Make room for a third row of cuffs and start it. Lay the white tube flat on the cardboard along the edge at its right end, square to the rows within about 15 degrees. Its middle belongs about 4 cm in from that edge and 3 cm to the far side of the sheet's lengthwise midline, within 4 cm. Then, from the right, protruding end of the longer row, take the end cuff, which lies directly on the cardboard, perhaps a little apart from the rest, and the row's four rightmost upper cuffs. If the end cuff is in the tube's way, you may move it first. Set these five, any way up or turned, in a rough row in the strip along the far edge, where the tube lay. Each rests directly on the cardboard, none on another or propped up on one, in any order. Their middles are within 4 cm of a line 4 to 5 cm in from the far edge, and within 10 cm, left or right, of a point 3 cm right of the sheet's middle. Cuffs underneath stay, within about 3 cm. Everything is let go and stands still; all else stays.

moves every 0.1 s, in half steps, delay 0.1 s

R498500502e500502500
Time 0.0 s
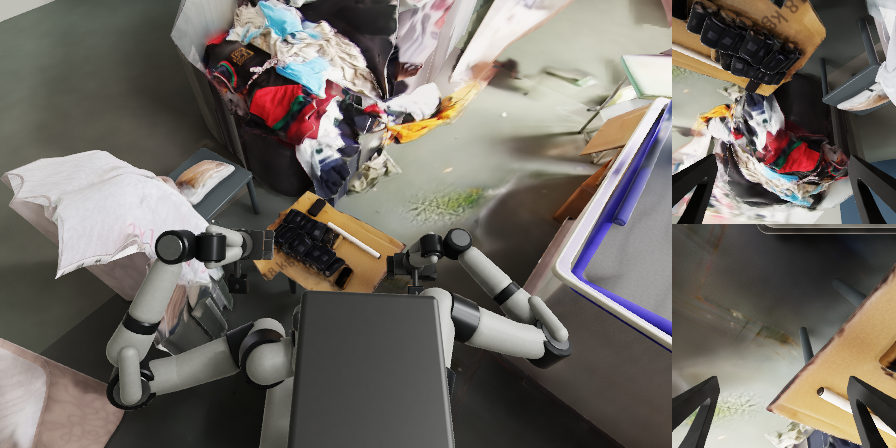C557 R556766374500600503400500504089e614710311 L451712372506582556400503506089e404709290

R494504501498506504500e498504500
R487502511497512508500e498508502
R480504518497520512500e496512504
R471502525498526516500e493518505
R467502533498530520500e491522507
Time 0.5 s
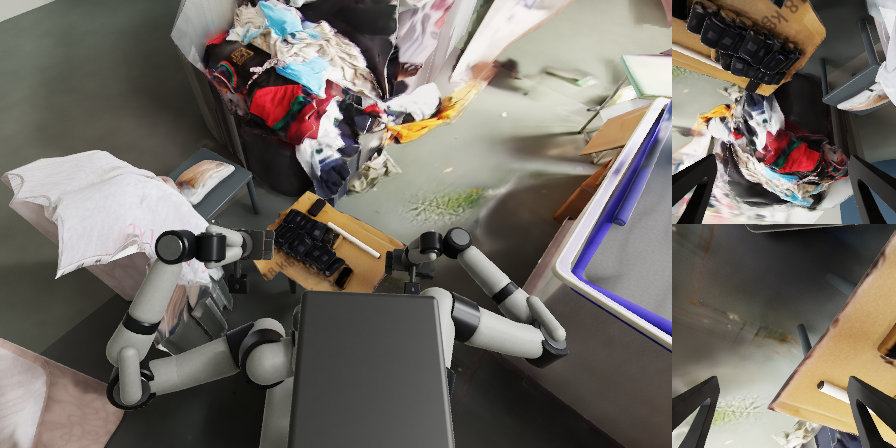C557 R555766377497600502401497511089e613711311 L451712372506582556400503506090e404709290

R464502541496534524500e487524511
R461502546495538526500e484526515
R458498554495542526500e482528516
R456500560493544527500e480530520
R455500566493548529500e478532522
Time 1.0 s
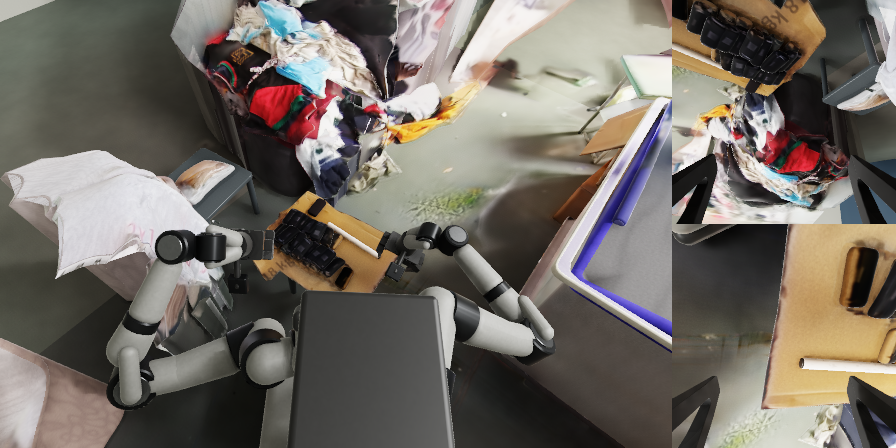C557 R546766389477597504414478546089e609718315 L451712372506582556400503506090e404709290

R459500570493550529500e476532522
R461500570493550529500e471532525
R463504573491552527500e469530527
R463508573489552527500e467528531
R465510571487550525500e463528532
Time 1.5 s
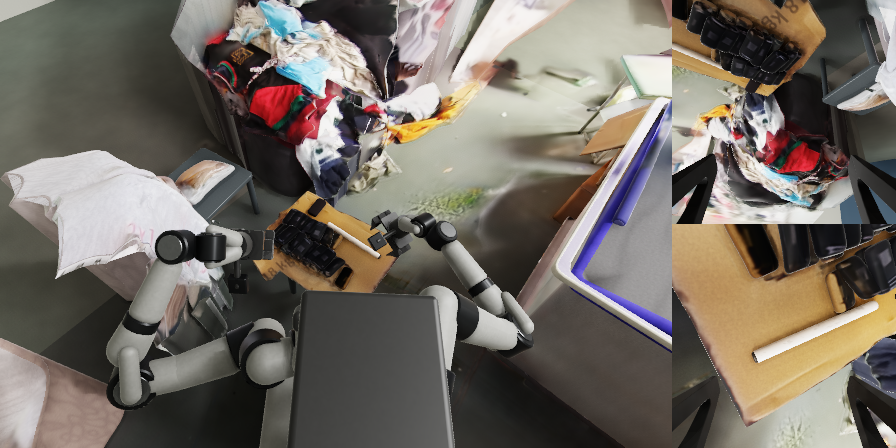C557 R538766406459590512447466577089e604725320 L451712372506582556400503506090e404709290

R469514567488550523500e463526532
R468516561486550519500e461524532
R469524551484550517500e458520534
R469524547484548515500e456518534
R472528539483544510500e456516534
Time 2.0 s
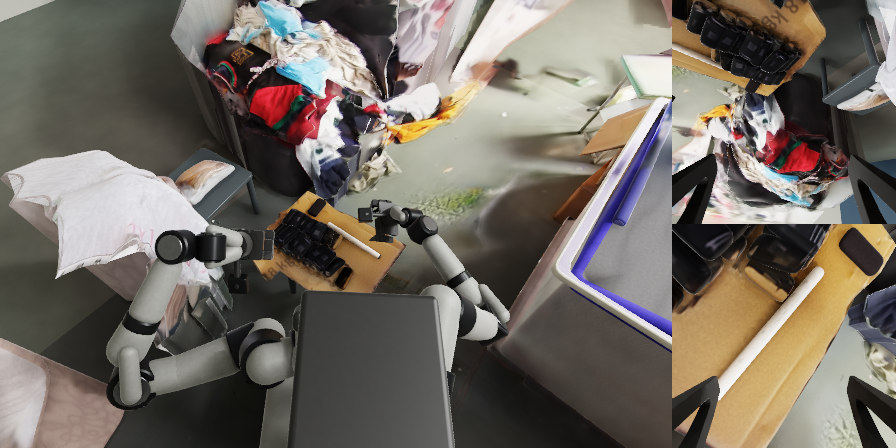C557 R531771424451584524499472596089e593731329 L451712372506582556400503506090e404709290

R473528531483542506500e456512534
R470528521483540504500e457510532
R473530513482538502500e457508530
R473528505482534498500e457504530
R474526499484530496500e459502526
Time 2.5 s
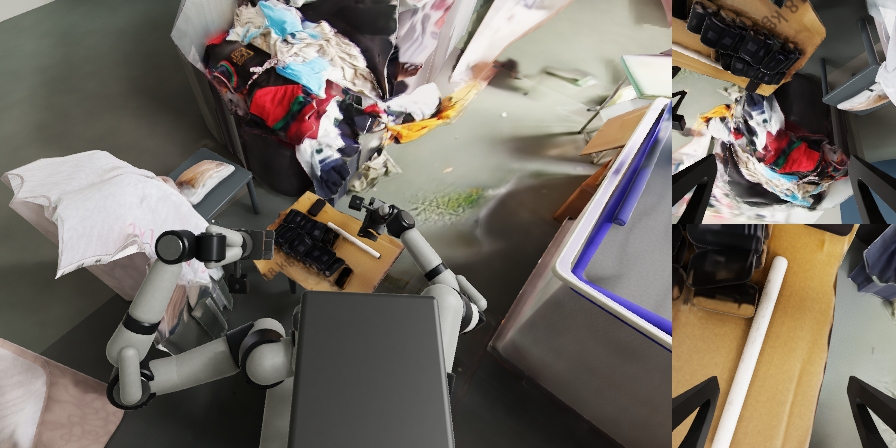C557 R526779430458586528536488593089e582734337 L451712372506582556400503506090e404709290

R474522495484526494500e461500524
R481520492484524494500e466500523
R481516488486520495500e468498519
R483514486489518493500e472498515
R485514486491514493500e477498514
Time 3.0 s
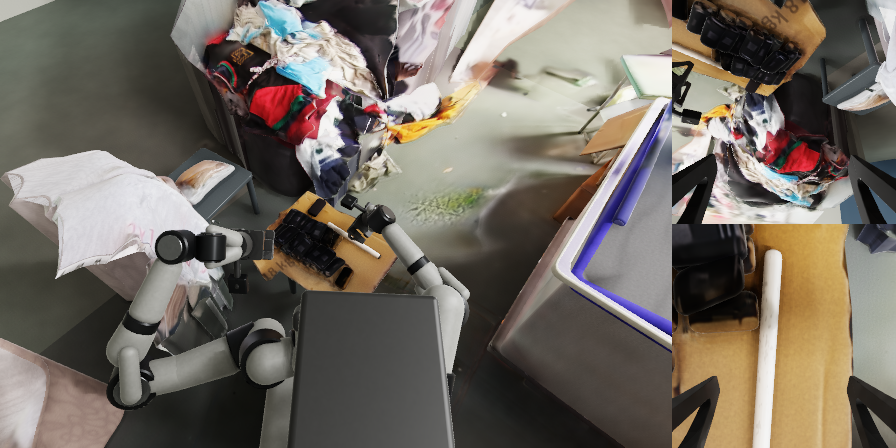C557 R522783429466591524554498584089e574734342 L451712372506582556400503506090e404709290

R487510487493510493500e481498510
R493506489494508495500e487498507
R495506493496504496500e491498505
R498506496e496500502
R499504494
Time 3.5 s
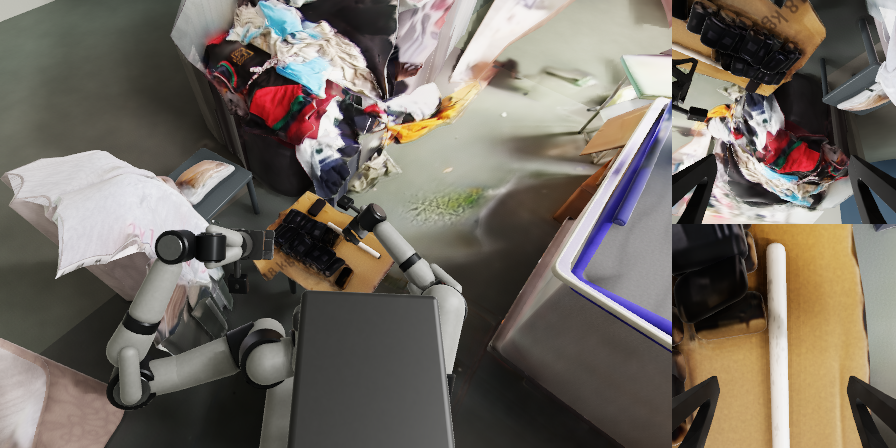C557 R520785427472593522562500579089e570733345 L451712372506582556400503506090e404709290

R501504494
R501506494
R501506494
R500504496
hold
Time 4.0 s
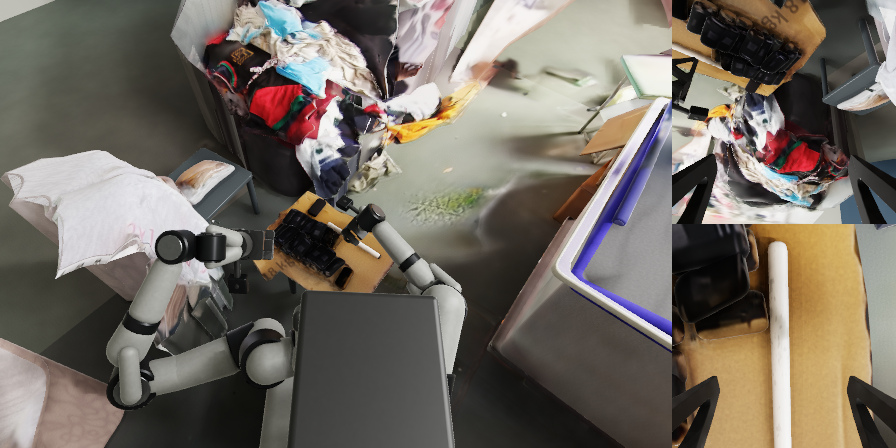C557 R520785427472594522562500579089e570733345 L451712372506582556400503506090e404709290

hold
hold
R498512500500498500460
R498524500500496500460
R496530500500496500470
R494528497500496500491
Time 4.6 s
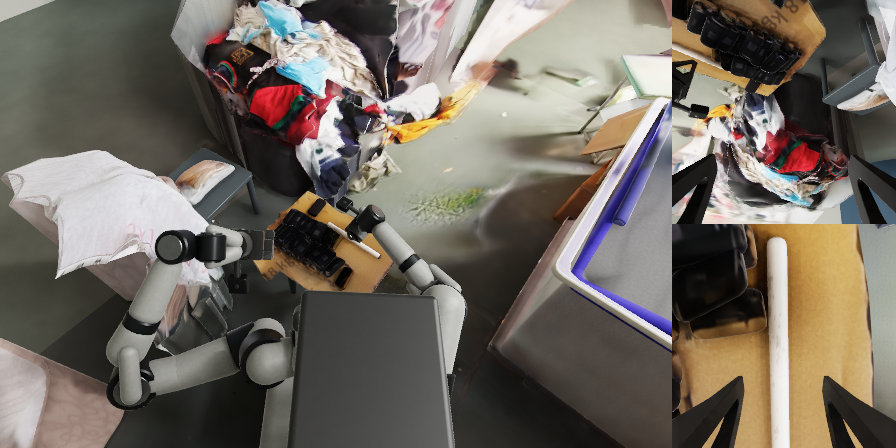C557 R520786427473594521561500579054e569734345 L451712372506582556400503506090e404709290

R494526499
R496526504
R498532502
R500530502
R498522502
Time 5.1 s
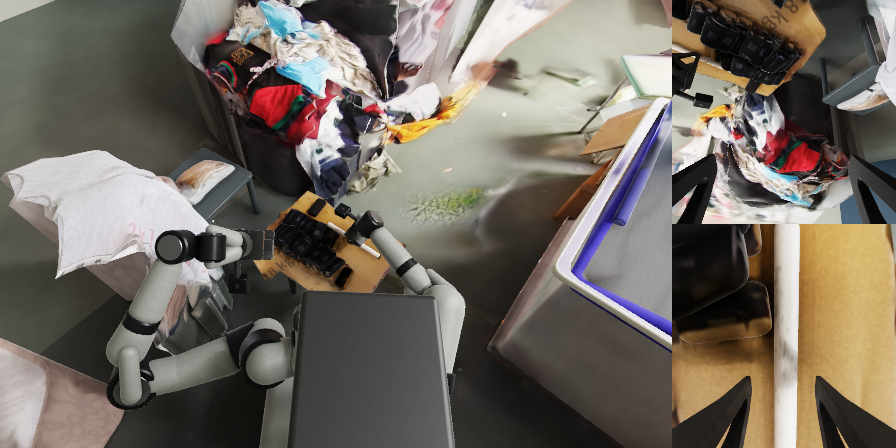C557 R519795426473594520559500581044e568736343 L451712372506582556400503506090e404709290

R499514506
R501506508502500502460
R501502506502502502460
R502500504502502500470
R500500504502500500484
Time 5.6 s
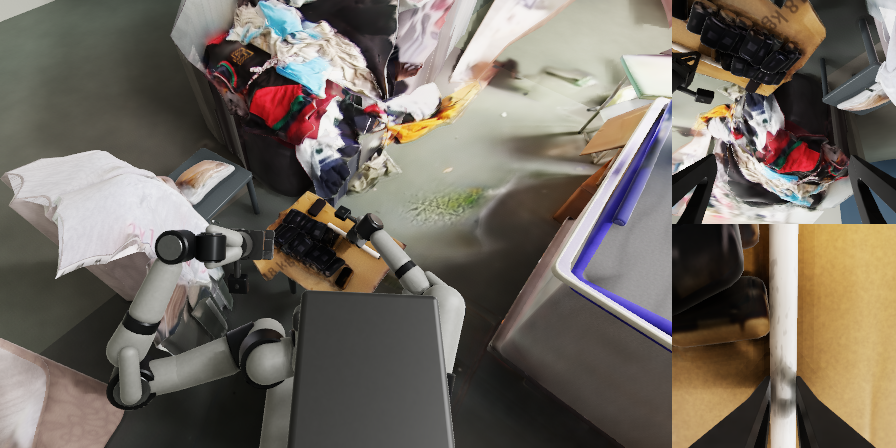C557 R519797426472594520559501580016e567737343 L451712372506582556400503506090e404709290

R500500504502500500484
R500500504502500500484
R500482502
R500464502
R498442502
R502432502
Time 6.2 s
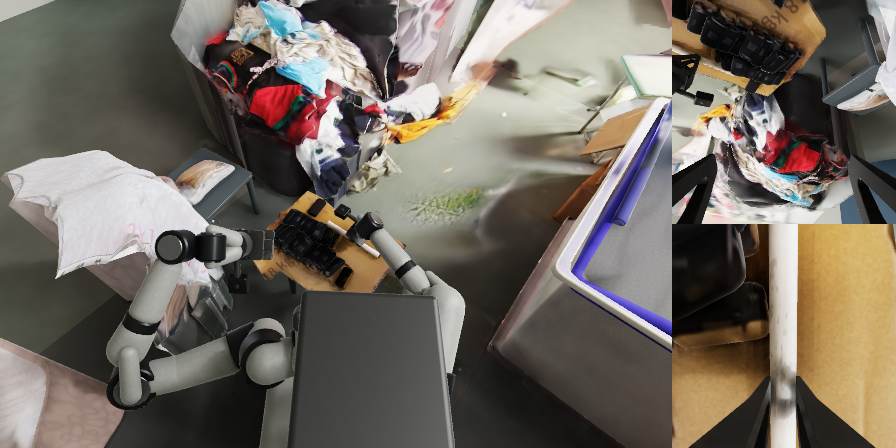C557 R519795426472594521560500580016e567737343 L451712372506582556400503506089e404709290

R498454500
R500484498
R499500494
R499504492
R497504492
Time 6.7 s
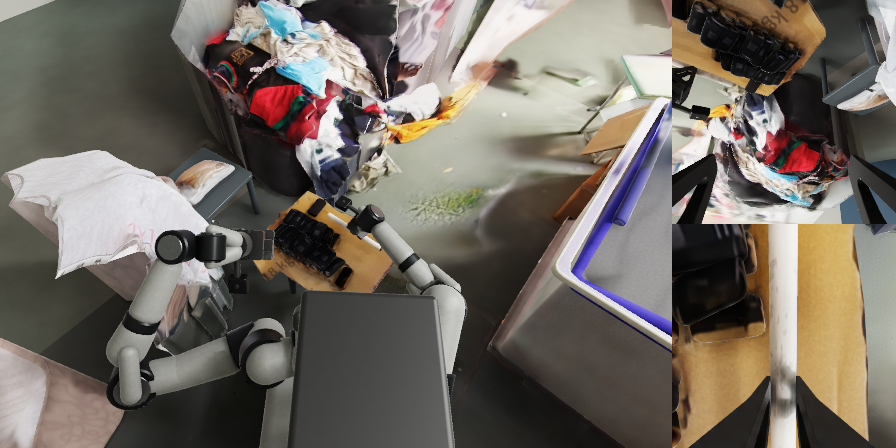C557 R519786428473594523560498580016e569733345 L451712372506582556400503506089e404709290

R498502496
hold
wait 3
R507484489500484500490
R514466477500468500490
R526454478502460500490
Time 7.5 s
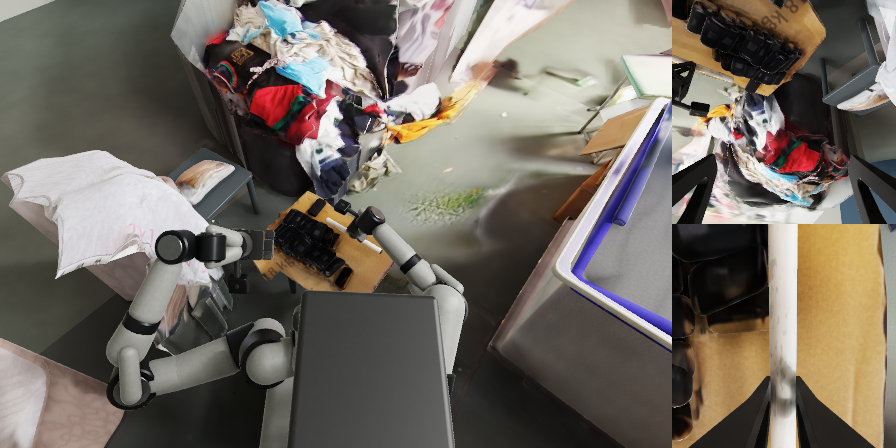C557 R519786424470594517554502584016e572732344 L451712372506582556400503506089e404709290

R528450483504460498490
R528454481504460498490
R523458474502460498490
R524456476502462498490
R522456476502460498490
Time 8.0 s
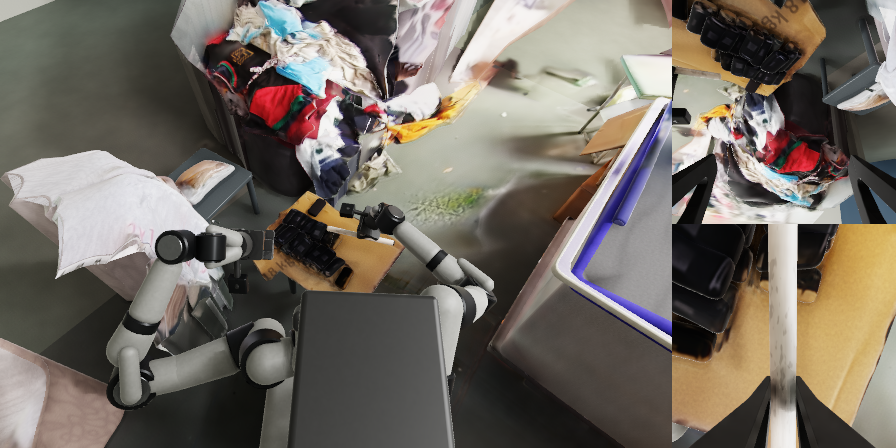C557 R524775417466594506521501598016e587721342 L451712372506582556400503506089e404709290

R522456476502460500490
R523458474502460500490
R523458474502460500490
R524454478504460500490
R522470482504468498490
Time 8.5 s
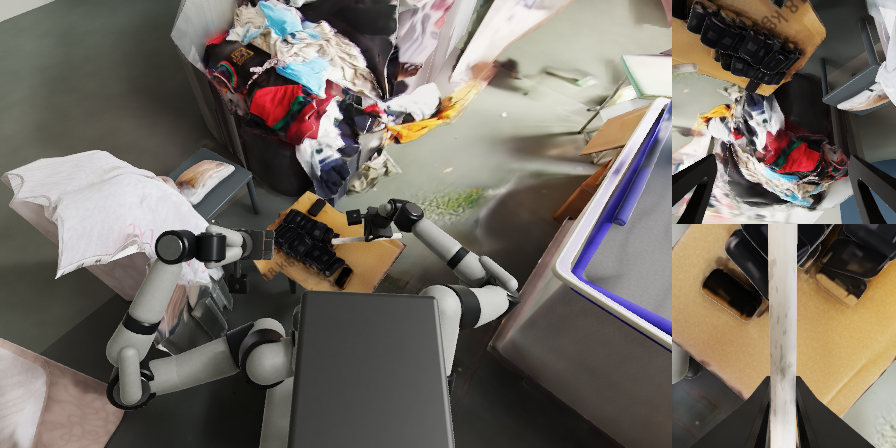C557 R528766409466594493484502599016e596712338 L451712372506582556400503506089e404709290

R520490482504476498490e519466488
R516500477502478500490e517468488
R518500486502482500490
R517506492504482500490
R513516487502478500490
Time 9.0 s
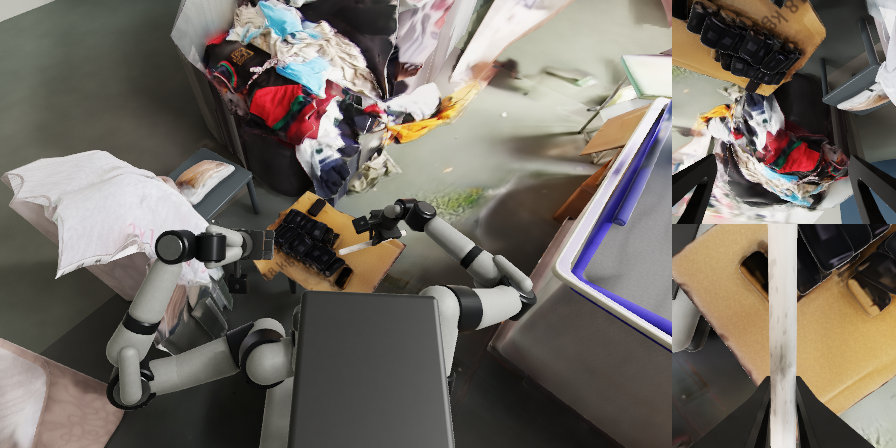C557 R532764403468594487464500593016e601705335 L451712372506582556400503506089e404709290

R514518485502476500490
R513518487500482500490e504484498
R513522489500482498490e500484502
R511520495504480500490
R508518501506478501490
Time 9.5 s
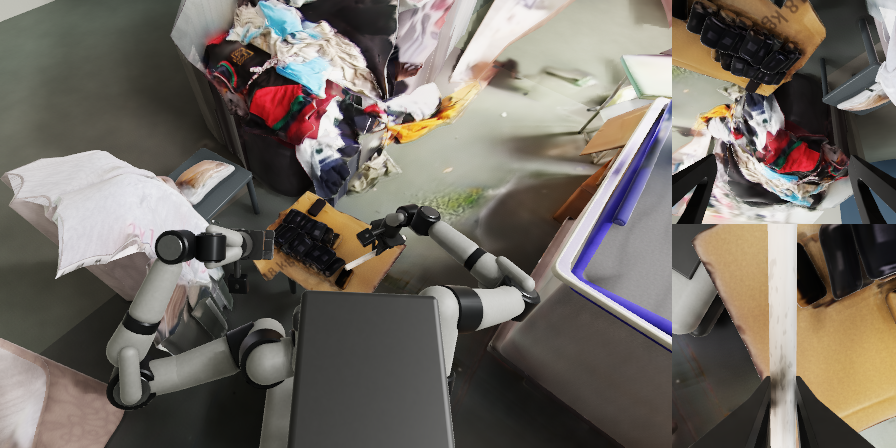C557 R535770398471593479447502585016e601704334 L451712372506582556400503506089e404709290

R506518501504482500490
R504520500502482500490
R500524498502478500490e488498515
R502528498502478500490e486498517
R500520500502482500490
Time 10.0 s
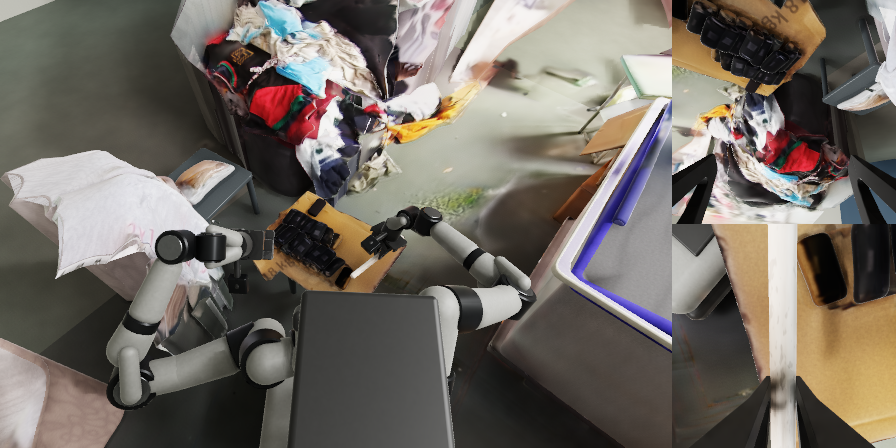C557 R537775396475594475433502575016e600705336 L451712372506582556400503506089e404709290

R497516508504480502490
R497522506504476500490
R502526504504478500490e480502518
R498520502502482500490e484494517
R498520502502488500490
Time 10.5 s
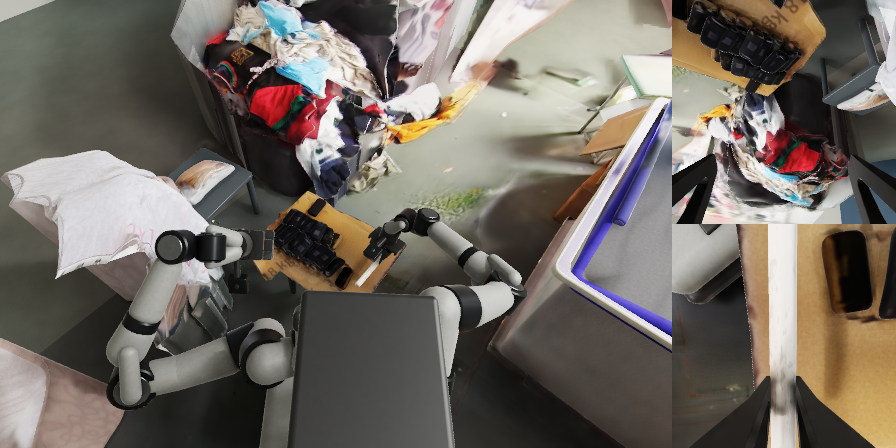C557 R538782396479594471422502562016e596707339 L451712372506582556400503506089e404709290

R495516510504492502490
R495524508504492502490
R497526508504492502490
R494528503502492502490e485504513
R493528505e485502513
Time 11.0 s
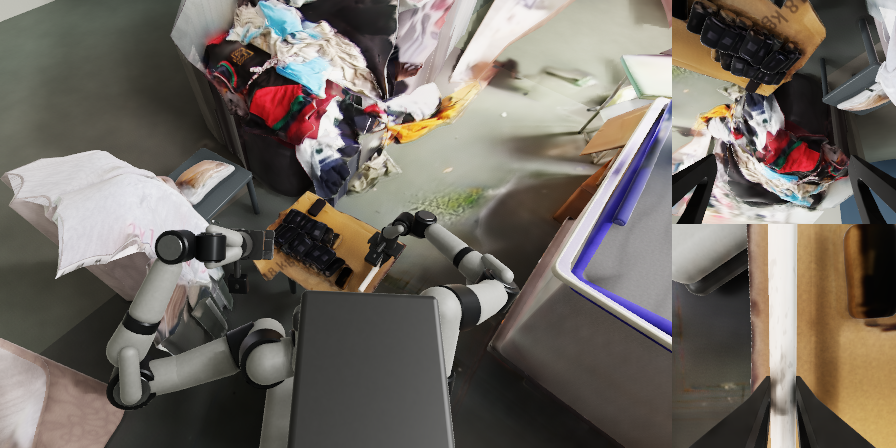C557 R538788396481594470417501556016e594709341 L451712372506582556400503506089e404709290

R497526506
R493524507
R494528503
R494520501
R496514504
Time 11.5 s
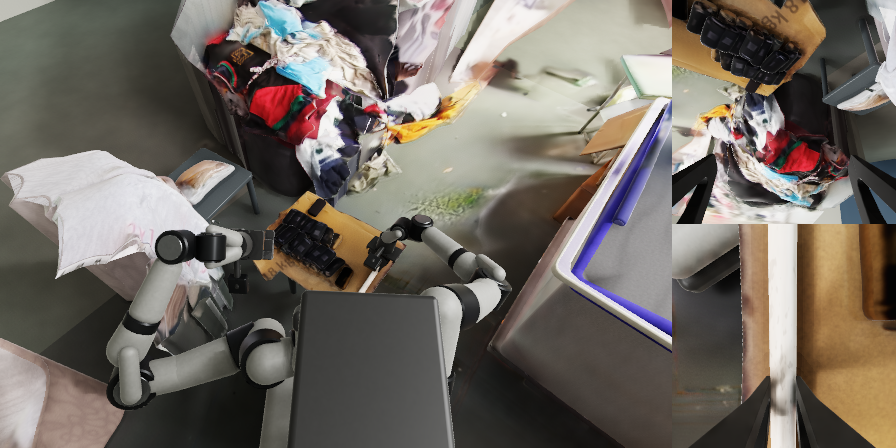C557 R538795396482594470417502555016e591711343 L451712372506582556400503506089e404709290

R495510508
R495504508504500502518
R496502504504500502518
R497500506504500502516
R498500504
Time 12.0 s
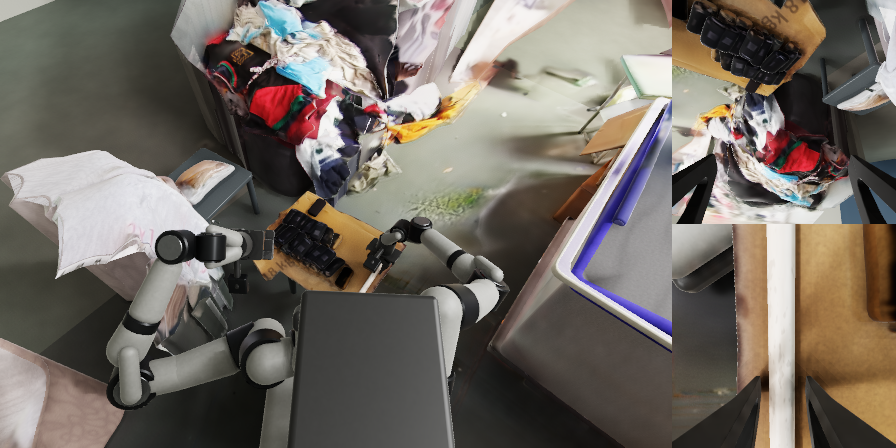C557 R538797396482594470417501555032e590713343 L451712372506582556400503506089e404709290

R498500504
R498500504
R498500504
R498474504
R500448502
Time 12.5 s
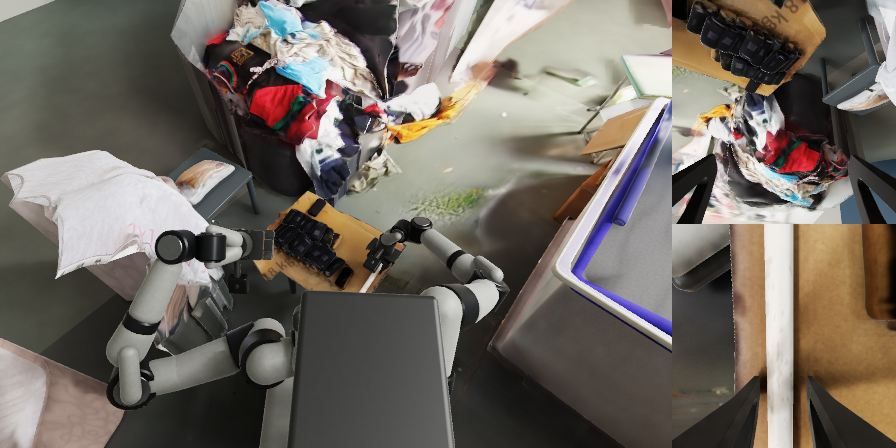C557 R538797396481594471417500555032e591712342 L451712372506582556400503506089e404709290

R492448497498516504540
R488458497498534504540e528460485
R483476488495540506540e528468479
R483484488497540508524
R483484492497540508512
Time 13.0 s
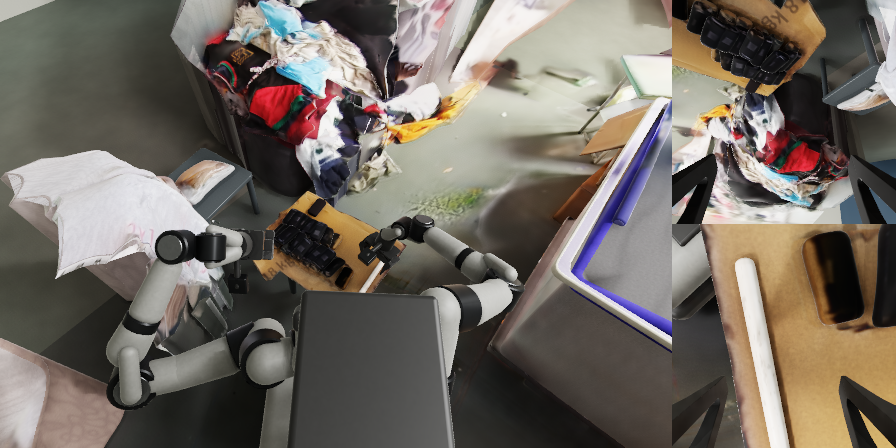C557 R533786396470593476430496572082e596706339 L451712372506582556400503506089e404709290

R483488486495538508500
R481488486495540508500
R481488486495540508500
R491496489495524506500
R501504492498508502500
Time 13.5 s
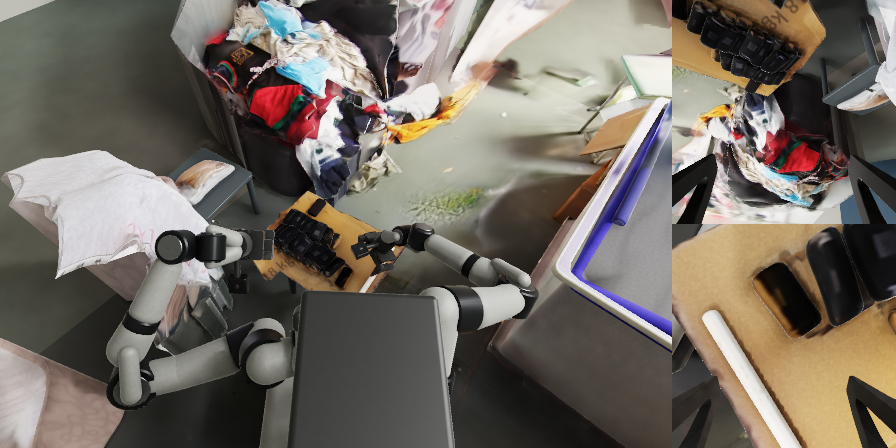C557 R527782395457589487458493590088e600703334 L451712372506582556400503506089e404709290

R502506496
R504504496
R502504496
R502504496
R502504498
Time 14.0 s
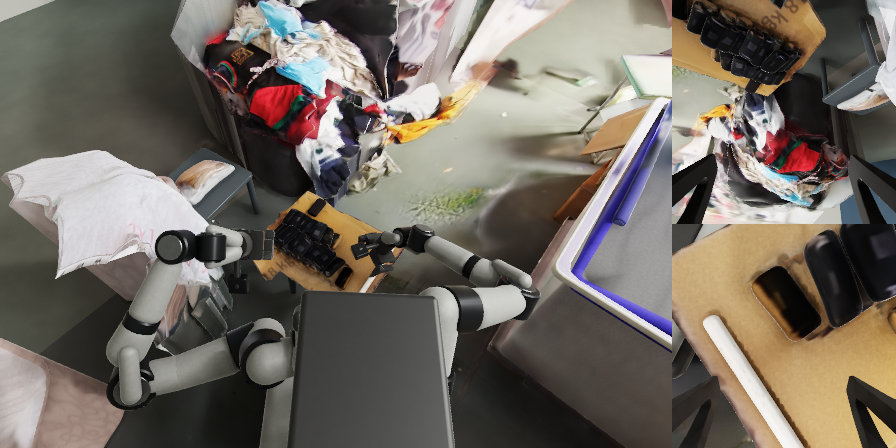C557 R527782394457589488459493591088e601703334 L451712372506582556400503506089e404709290

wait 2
R492500499500504502500e500504500
R474500503501514510500e500516496
R447500505502526520500e499534492
R431498507501540526500e497552486
R433498509499550526500e496562480
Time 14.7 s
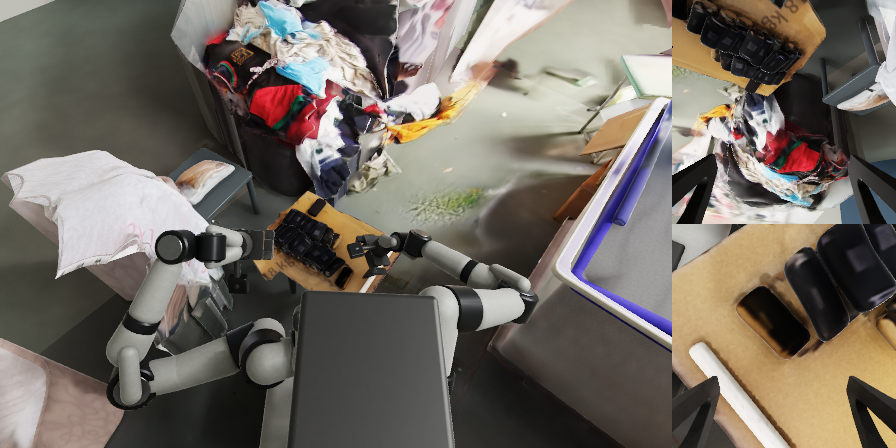C557 R521783395448585495474490596088e601707332 L451712372506582556400503506089e404709290

R439500504496554524500e495570473
R452504495494558521500e491574467
R471508487492556515500e492572461
R488514477487552509500e490566459
R501514472488546503500e488560459
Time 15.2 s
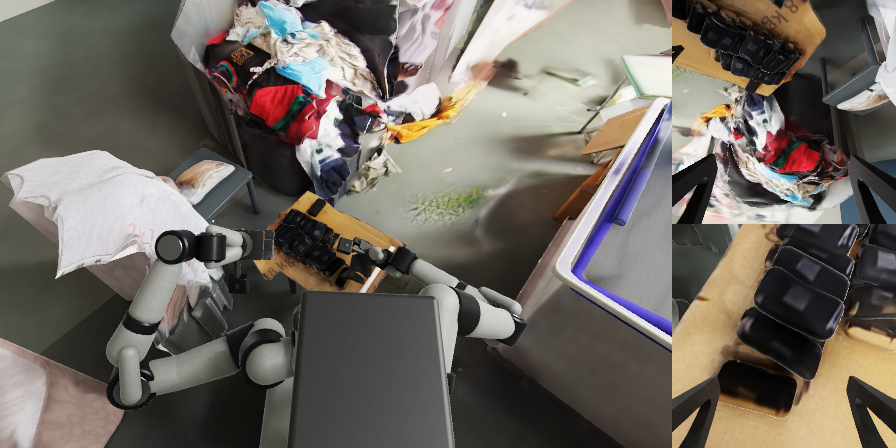C557 R511784395439576522526493596088e600723325 L451712372506582556400503506089e404709290

R505512468490536499500e490550463
R507510471490526497500e491536469
R506506482494514499500e494522481
Re497510492
R501496506
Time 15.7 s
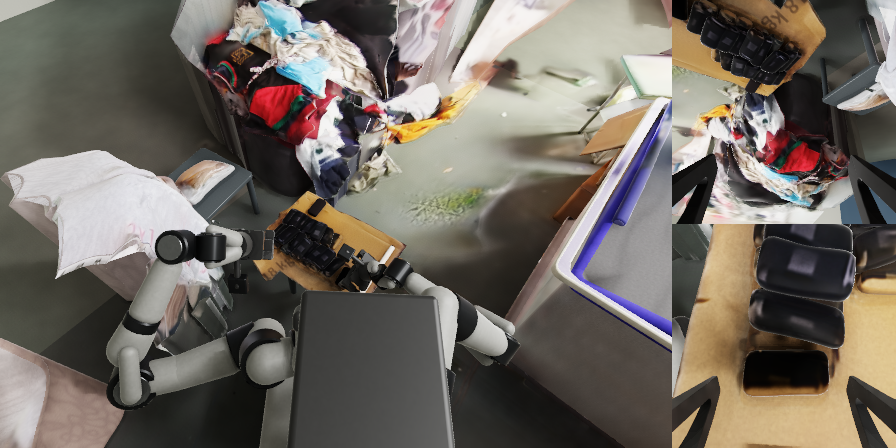C557 R513787388446579530548500588088e598732317 L451712372506582556400503506089e404709290

R501496506
R501494506
R499496506
R499496506
R502498504
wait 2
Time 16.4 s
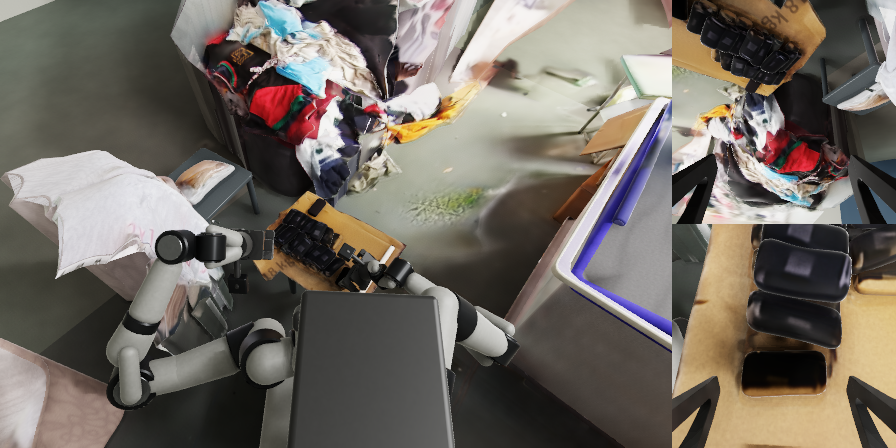C557 R513786389446579530549500587088e598733317 L451712372506582556400503506089e404709290

hold
R496510502500496500500
R492522503500492500500
R492524503500492500500
R492522499
R494522501e497496508
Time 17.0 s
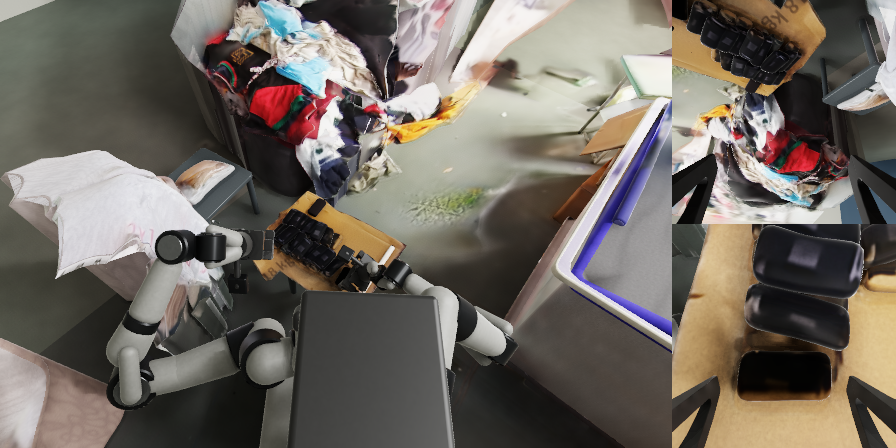C557 R512790389445579529547500589088e597733318 L451712372506582556400503506089e404709290

R496530500e497498508
R500528502
R498518504
R496516500
R496510498502498500460
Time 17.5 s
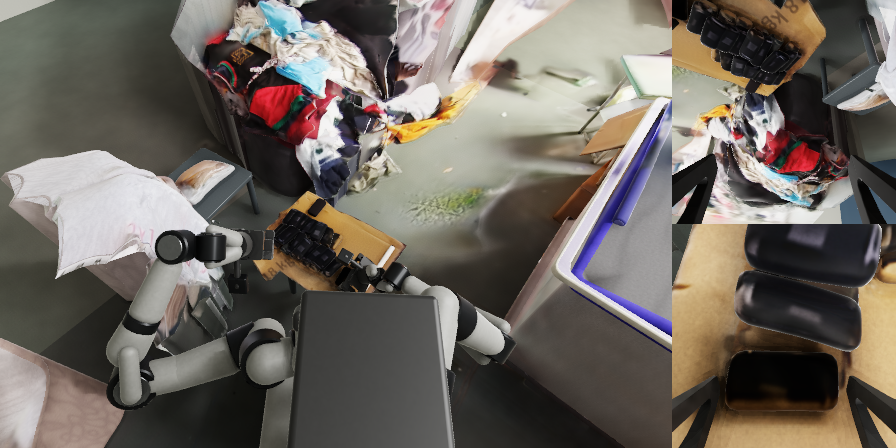C557 R512796390445579528546500589088e596733318 L451712372506582556400503506089e404709290

R498504498500498500460
R498502498500498500460
R498502498500498500460
R498502498500500500460
R498502498500500500460
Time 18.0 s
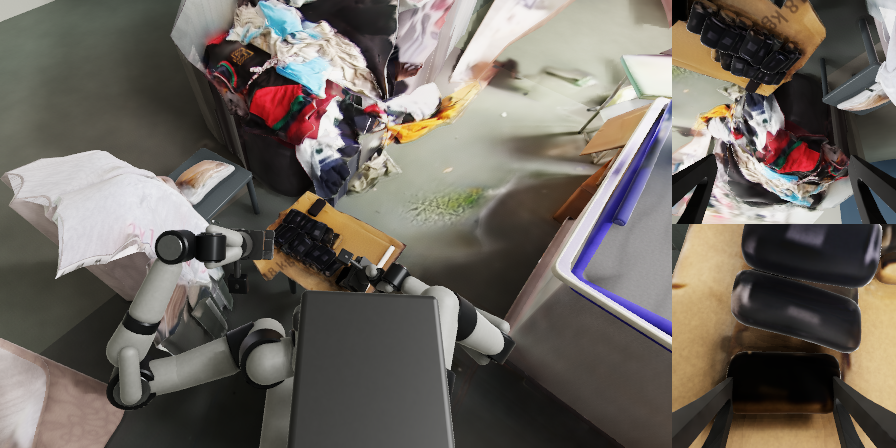C557 R512796390445578529546499589064e596733319 L451712372506582556400503506089e404709290

R498484498
R500466498
R500438496
R506420501
R509444509
R507480509e507484509
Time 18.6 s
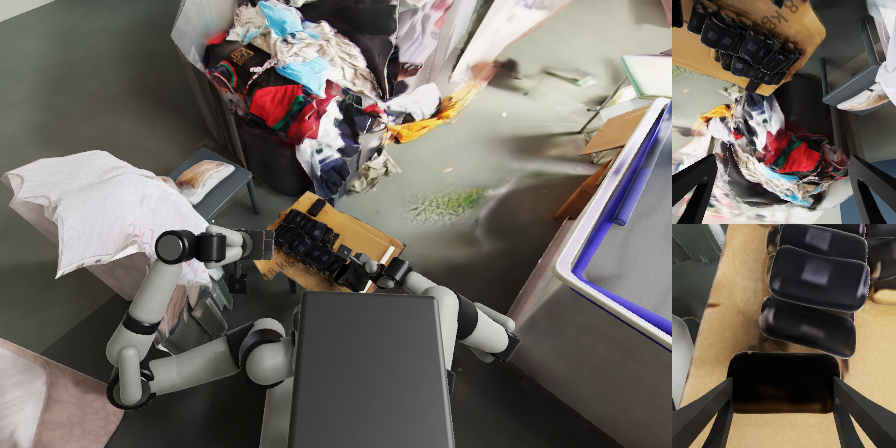C557 R510785388443578527544501590064e598731319 L451712372506582556400503506089e404709290

R508502503e503490506
R506504499
R502498502
hold
hold
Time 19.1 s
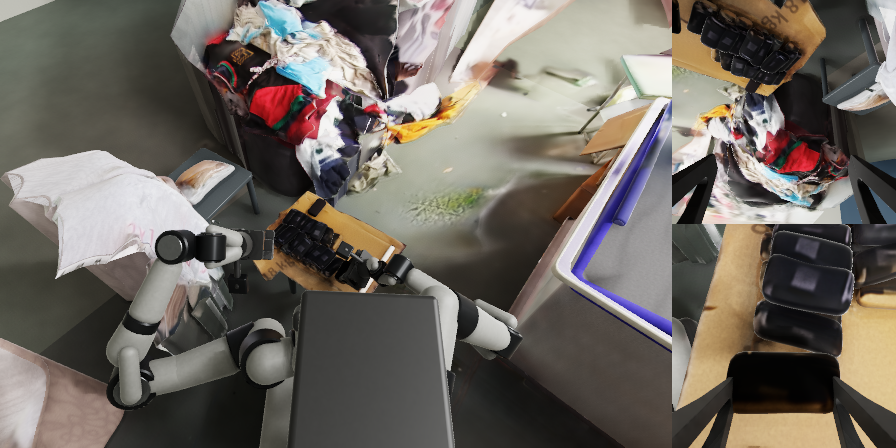C557 R511784389444578528545500589064e598729321 L451712372506582556400503506089e404709290

R496472542
R490448581500504500490
R483428609502506500490
R479424608502506500490
R480430601500506500490
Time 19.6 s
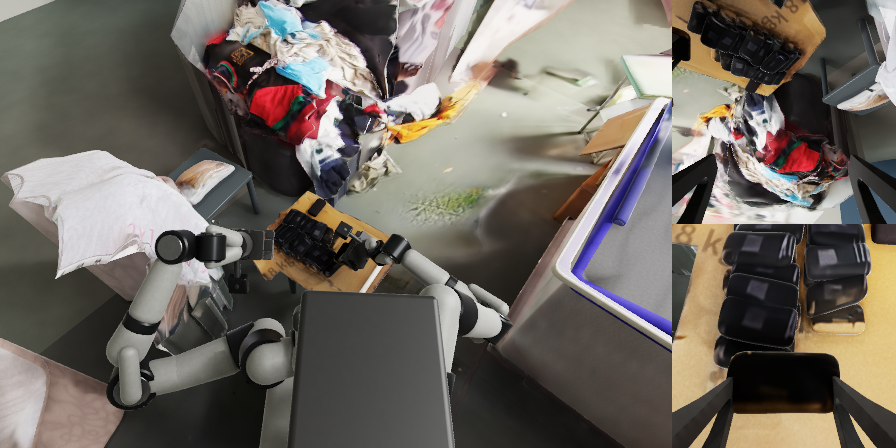C557 R511777402446579530548499588064e595728329 L451712372506582556400503506089e404709290

R480430601
R483458571500502502490
R492486543
R495508528
R499514528500502500490
